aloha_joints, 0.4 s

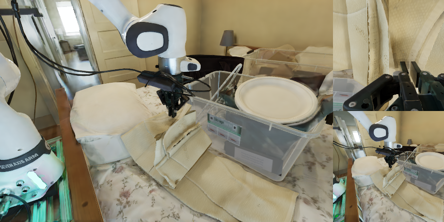R joints -14 4 2 -138 2 141 -32, 481 -107 232, 1 2 -100, -32 95 2, 12. Camera 187 -546 560, 45 73 -52, 84 -54 -4
[-0.253, 0.069, 0.027, -2.408, 0.038, 2.454, -0.567, 0.13]

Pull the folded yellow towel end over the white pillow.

[-0.164, -0.214, 0.119, -2.495, 0.039, 2.249, -0.378, 0.00]
